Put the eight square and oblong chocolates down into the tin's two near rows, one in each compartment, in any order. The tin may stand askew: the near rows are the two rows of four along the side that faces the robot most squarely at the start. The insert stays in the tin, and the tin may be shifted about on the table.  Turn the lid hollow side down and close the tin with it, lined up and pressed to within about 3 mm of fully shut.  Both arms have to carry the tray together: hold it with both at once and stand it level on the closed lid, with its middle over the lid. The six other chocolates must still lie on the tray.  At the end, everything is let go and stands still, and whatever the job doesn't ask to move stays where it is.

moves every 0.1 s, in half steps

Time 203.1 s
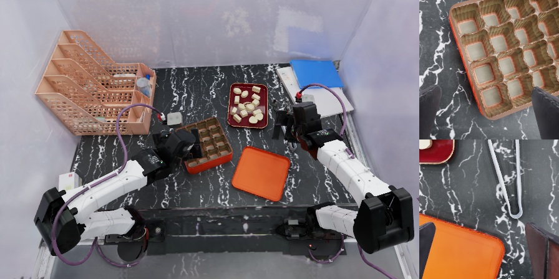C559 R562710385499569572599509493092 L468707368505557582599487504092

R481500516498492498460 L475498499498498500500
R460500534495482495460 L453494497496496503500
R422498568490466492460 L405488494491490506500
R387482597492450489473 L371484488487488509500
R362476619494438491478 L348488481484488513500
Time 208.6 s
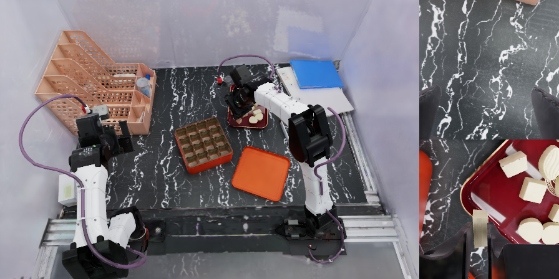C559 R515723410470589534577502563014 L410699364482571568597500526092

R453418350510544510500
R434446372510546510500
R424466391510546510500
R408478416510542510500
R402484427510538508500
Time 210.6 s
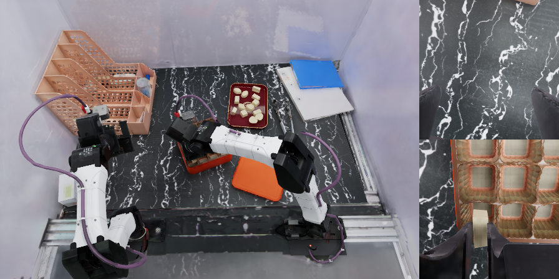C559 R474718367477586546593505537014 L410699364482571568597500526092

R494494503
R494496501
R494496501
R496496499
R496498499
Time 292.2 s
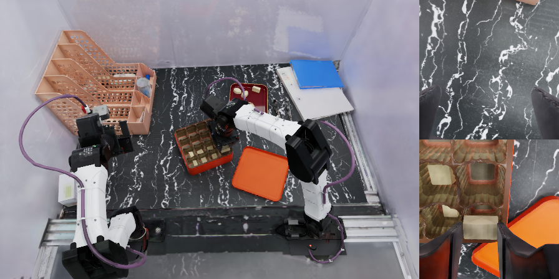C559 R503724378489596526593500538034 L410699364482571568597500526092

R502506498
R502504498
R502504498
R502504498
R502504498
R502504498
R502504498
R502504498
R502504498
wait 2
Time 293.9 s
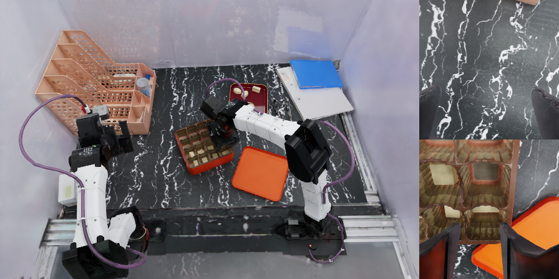C559 R503724377489596525592501538040 L410699364482571568597500526092

hold
hold
hold
R499470504507502505500
R499442506512502512500
R508426531521508514500
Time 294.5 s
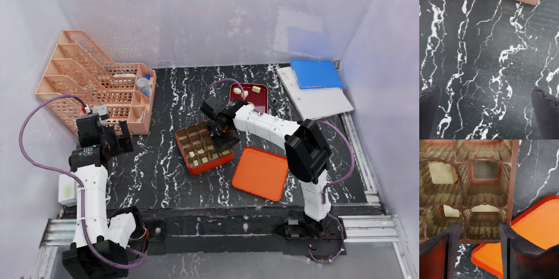C559 R503724377489596525592501538040 L410699364482571568597500526092

R519410553530514519500
R540420600540526515500
R558438643547538511500
R569458676553546508500
R570466690554550506500
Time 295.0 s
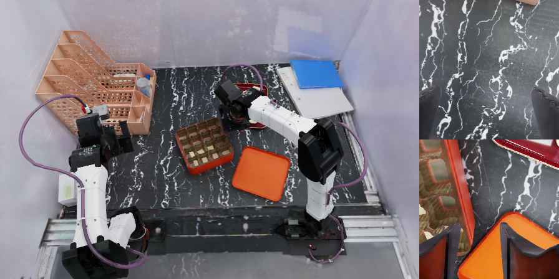C559 R514715395492590544598498522040 L410699364482571568597500526092

R567472697558550505500
R564474702558550505500
R564478704560552507500
R564476705563552508500
R564486705565554508500
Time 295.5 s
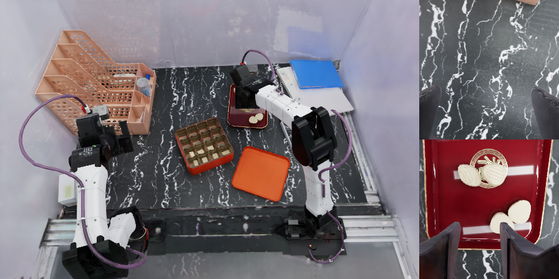C559 R529719427510576564599494492040 L410699364482571568597500526092

R566494701565552508500
R563500687562550506500
R558500672560548507500
R546484640554538506500
R532470614548532507500
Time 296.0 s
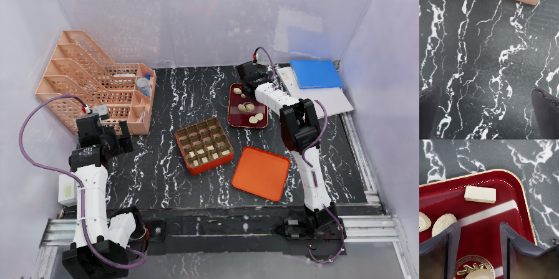C559 R541730454529560575594497467040 L410699364482571568597500526092

R519454576538522507500
R508446553532514508500
R505448536526510507500
R504452530522508508500
R503456526520508506500
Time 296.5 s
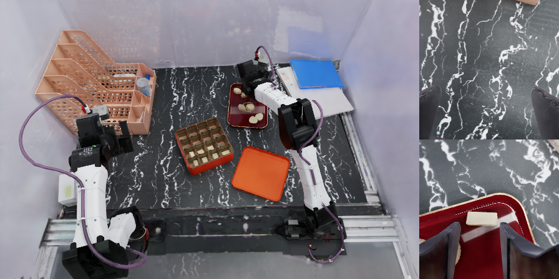C559 R542729459532555577592500462040 L410699364482571568597500526092

R503456526520508506500
R503460524517506505500
R501468518515504505500
R502480510509502502500
R501488504
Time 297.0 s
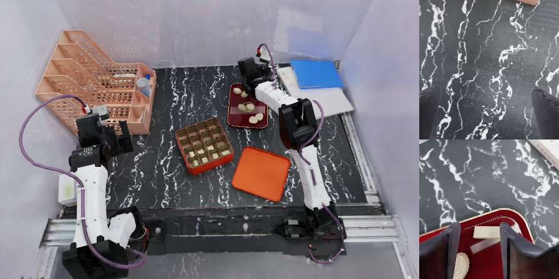C559 R543724462533549581591506459040 L410699364482571568597500526092

R500494498
R499498496
R499498496
R499498496
R499498496
R499498496
R499498496
R499498496
R499498496
R499498496
R499498496
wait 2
R499502496
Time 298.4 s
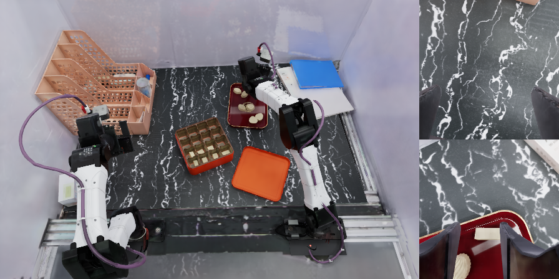C559 R543723463533548581591506459040 L410699364482571568597500526092

R499506496
R499510496
R499510496
R500508498
R500506498
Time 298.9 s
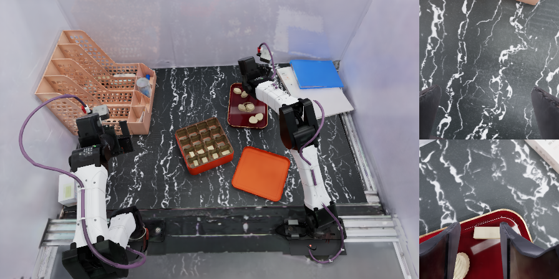C559 R543723462533549581591506459040 L410699364482571568597500526092

R500504500
hold
hold
R500520498496504501504
R504534497494510499500
R505550495491512498500
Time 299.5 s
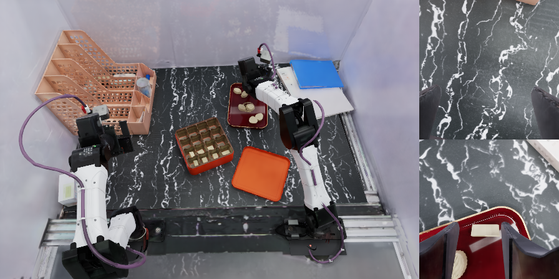C559 R543724461534550580591505458043 L410699364482571568597500526092

R508562498491514498500
R508568500491514496500
R508572500491512496500
R506554501493510495500
R503536504497508496500
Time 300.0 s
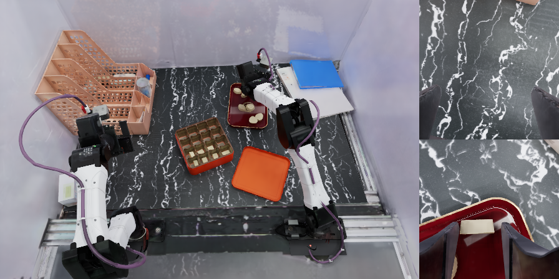C559 R544732460538554575589501455043 L410699364482571568597500526092

R501520506502506498500
R502516508502506498500
R502518508502506498500
R502518508502506498500
R501518506
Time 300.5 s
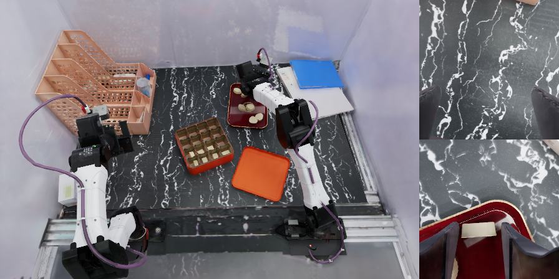C559 R545733461539554575588501453043 L410699364482571568597500526092

R500516500
R498508498
R496498501
R496494501
R496496501
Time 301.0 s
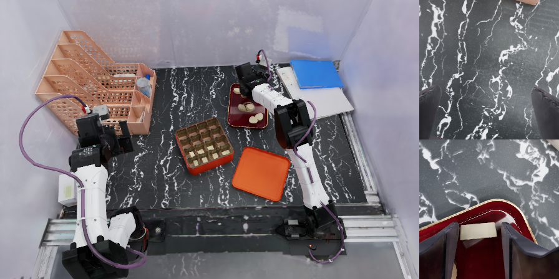C559 R545734461541553574588500452043 L410699364482571568597500526092

hold
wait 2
R500500500500498500495
R500500500500498500495
R500500500500498500495
R500500500500500500494
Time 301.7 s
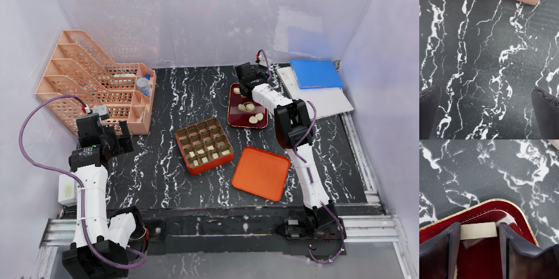C559 R544734461541553574588500452038 L410699364482571568597500526092

R500500500500498500495
R500500500500498500494
R500500500500498500494
R500500500500500502495
R500500500500500502495
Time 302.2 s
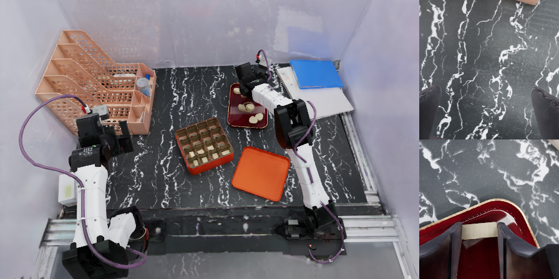C559 R544734461541553574588500452035 L410699364482571568597500526092

R500500500500500502507
hold
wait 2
R500474498
R500448498
R490418482498494500500
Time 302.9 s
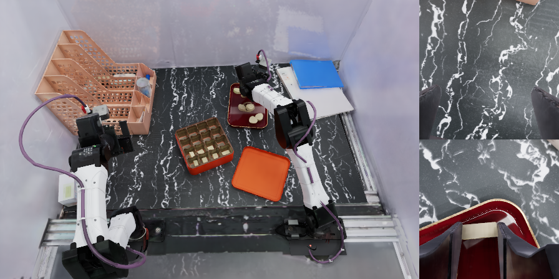C559 R545734461541553574588500452035 L410699364482571568597500526092

R481388465498488500500
R457382427498476502500
R434390393496464503500
R412420362494454501500
R397438359496448503500
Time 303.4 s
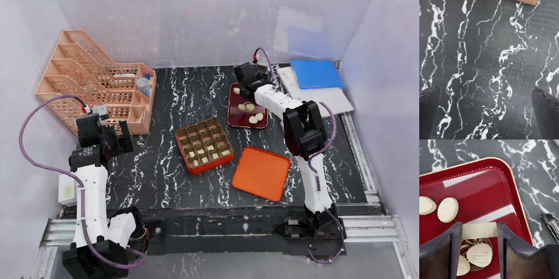C559 R537720442529558576594498466035 L410699364482571568597500526092

R393454360497446505500
R398458361497446505500
R400454365497446507500
R400452365497446507500
R400456365497444507500
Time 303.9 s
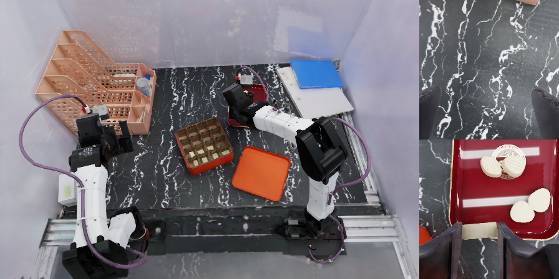C559 R518716412502563578600499499035 L410699364482571568597500526092

R403462366495442507500
R407480376493440505500
R411494387491438504500
R429512420493452503500
R447526445496466503500
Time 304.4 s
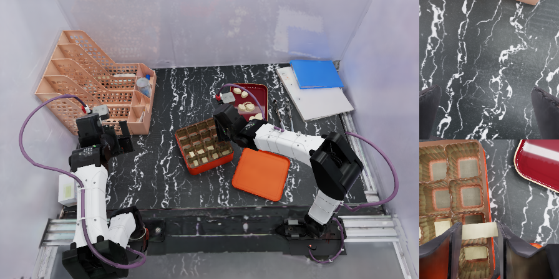C559 R503715390475567570595502532035 L410699364482571568597500526092

R468516474498480502500
R478502492503490504500
R482488503505494505500
R485488505505494503500
R486490503503494504500
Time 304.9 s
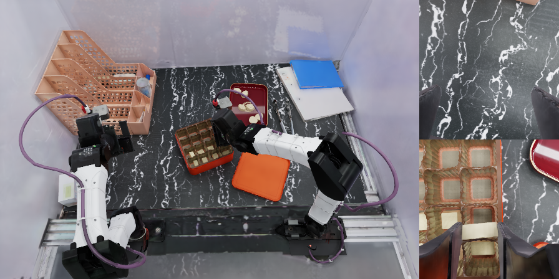C559 R501717387472567568593503536035 L410699364482571568597500526092

R488492502
R490492502
R492492502
R494494503
R496494503
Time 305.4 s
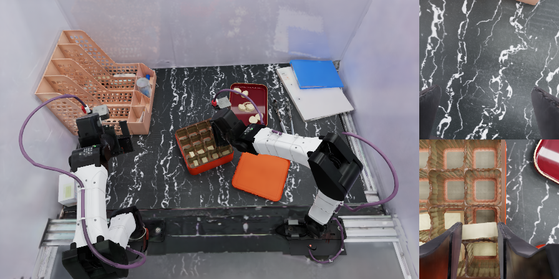C559 R500717387470567568592503538035 L410699364482571568597500526092

R496494503
R498494502
R498494502
R498494502
R498494502
R498494502
R498494502
R498496502
R498494502
R498496502
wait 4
R502512500499502496500
R502524500497500494500
R502536500494500491500
R502546500494500489500
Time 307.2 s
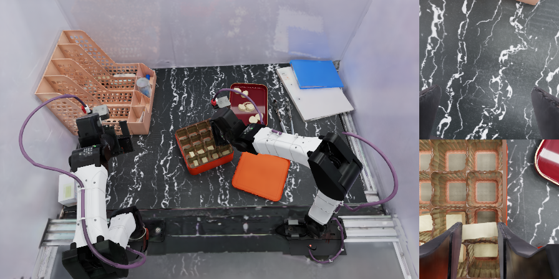C559 R500717388469567568592503539035 L410699364482571568597500526092

R502544500494500489500
R504536499494500491500
R502522500497500494500
R502516500
R504516499
R504518499
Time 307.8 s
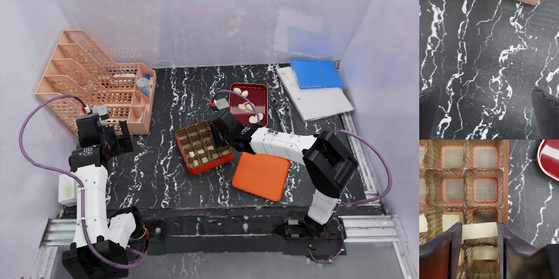C559 R499720388471569566592502538035 L410699364482571568597500526092

R504516499
R502514500
R502508500
hold
hold
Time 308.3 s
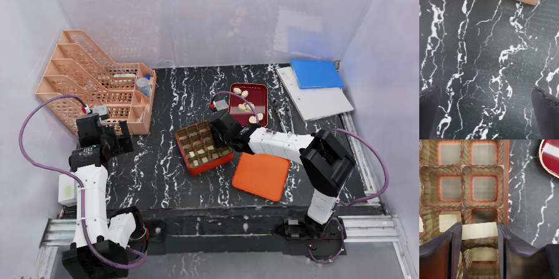C559 R500722388472570566592501539035 L410699364482571568597500526092

hold
R502498500500502500514 L500500500500500500460
R502500500500502500506 L498500500500500500460
L500500500500500500460
L500500500500502500471
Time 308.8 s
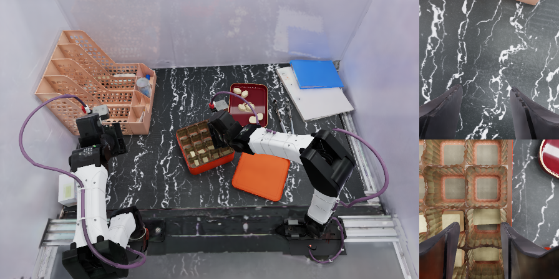C559 R500722387472570566592501539042 L410699364482571568597500526044

L500498500500500502476
L500500500500500500488
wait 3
R500472500505500505500 L524500499502504500500
R500446500510498510500 L549500501502508500500
R512410488522484508500 L594500500504516497500
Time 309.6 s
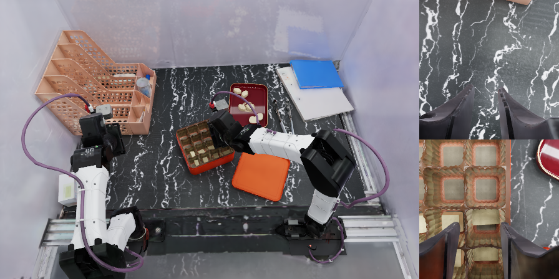C559 R500720388471569567592501539041 L415698365485570570598500521026

R524378475534470506500 L624504496503518495500
R542370453546450495500 L641510493501516494500
R551382439554434483500 L645514490501510494500
R554398430558422472500 L643516491501506496500
R551406429561416466500 L640512495503502495500
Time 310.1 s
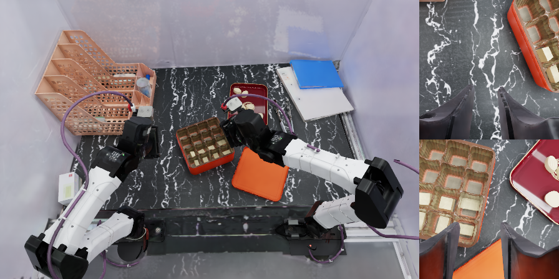C559 R510695379454550574579485560041 L447699363506568573600497495026

R551406427564412463500 L639506503506502497500
R553408427566410461500 L641490513511502494500
R556416424565410457500 L649474520516504489500
R558430420562408453500 L655466523520506486500
R553442414559406450500 L659468522519508484500
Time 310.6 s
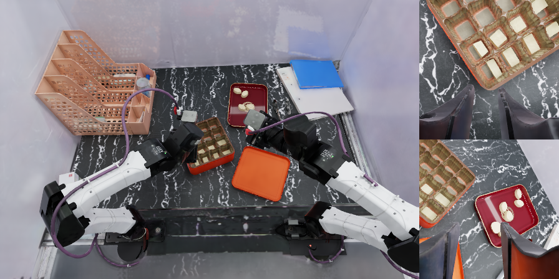C559 R523672367430530564542444572041 L477702362515570570598497481026

R548442409558404450500 L663474521518510486500
R535434410555406457500 L661492520516512487500
R527432407550410464500 L660504518516514487500
R514458414537420468500 L640544518514512487500
R505478420528428474500 L621574515514510487500
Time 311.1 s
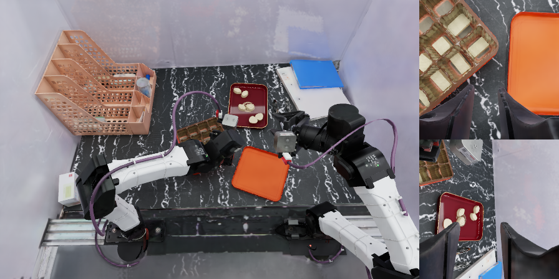C559 R535656357416530545499416555041 L507708363527566570595495468026

R492498436513444483500 L591590517514506489500
R485514452502458491500 L568600513512504489500
R483520465495470497500 L543584512511502494500
R484516472494480499500 L533560512511502494500
R488510480494484501500 L525524512511500494500
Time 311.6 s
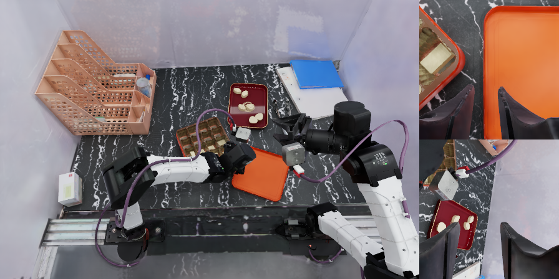C559 R535656352412535534485414549041 L517727364532564570593493465026

R489508484494486503500 L516504509509500494500
R491506487494490503500 L507498505507498497500
R492504491494492503500 L498500502506498501500
R495502495 L496504501505498503500
L494506499505498505500
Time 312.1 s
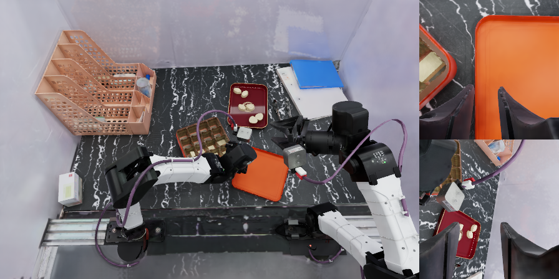C559 R533657350410534528483415550041 L520726365534561571593490464026

L494506499505498505500
L492508500
L492506502
L496504503
hold
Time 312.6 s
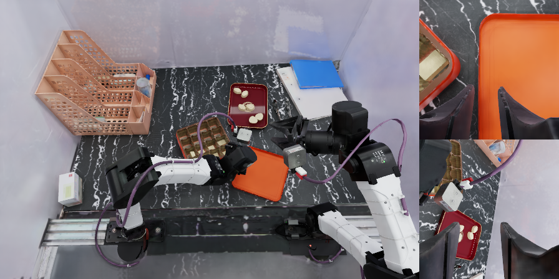C559 R533657350410534527483415550041 L519727365532561573593493465026

hold
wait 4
L500516502496502503500
L498534502495502507500
L496550503494502511500
L496556499492504514500
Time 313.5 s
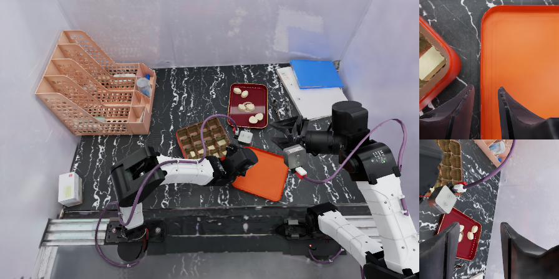C559 R533657350410534527483415550041 L518732364529563572593497464026

L496548499492502512500
L496538499493502507500
L500522500494502503500
L502510500
hold
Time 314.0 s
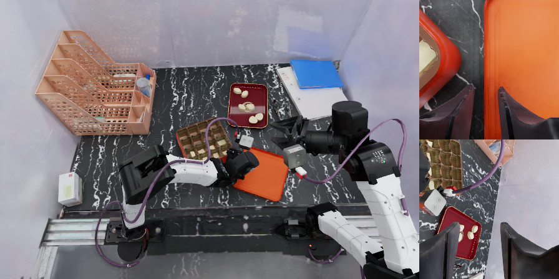C559 R533657350410534527483415550041 L517738364526566570593501464026

hold
hold
L502502502498502498474
L502502502498502498474
L502502502498500498484
hold
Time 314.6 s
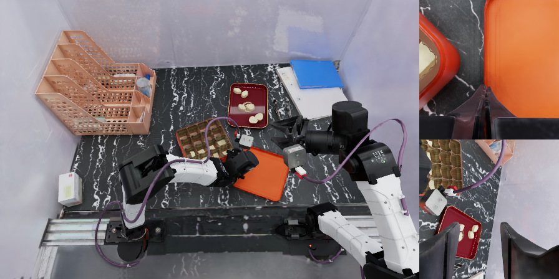C559 R533657350410535528483415550041 L517738364527566570593500463002

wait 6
L500474498
L500448498
L492396500496502499499
L486348501495504497499
L453316509485514487499
